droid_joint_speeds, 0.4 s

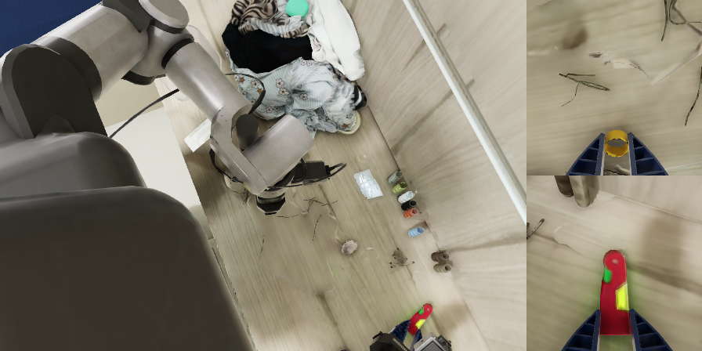R joints 7 -29 10 -103 144 -39 74, 383 -238 22, 66 26 -71, 36 -93 0, 22. L joints -36 45 -62 -114 -136 -87 -148, 240 138 24, 0 1 -100, -21 -98 -1, 18. Camera 157 -24 909, 10 22 -97, 91 -41 0

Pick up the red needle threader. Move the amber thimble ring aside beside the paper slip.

[-0.08, 0.01, 0.15, -0.15, 0.04, -0.17, -0.03, 1.00, 0.03, 0.34, 0.10, -0.21, 0.17, 0.05, 0.21, 1.00]
